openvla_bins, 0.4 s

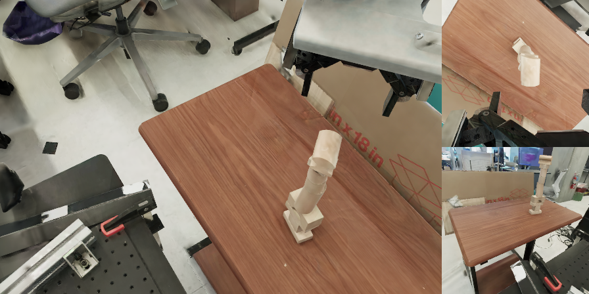R 142 -53 505, 0 56 83, -95 -27 18, 88. Camera 733, 0 -57 -82

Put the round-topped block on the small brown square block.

done
